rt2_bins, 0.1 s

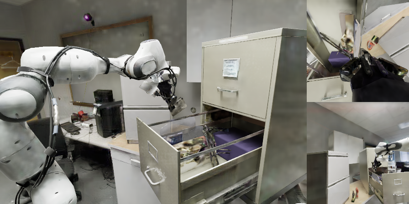R 529 -197 453, 42 -7 -91, 49 86 15, 19. Camera -175 -548 681, 81 53 -25, 54 -84 -5

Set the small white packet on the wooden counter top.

0 140 146 122 130 128 129 255
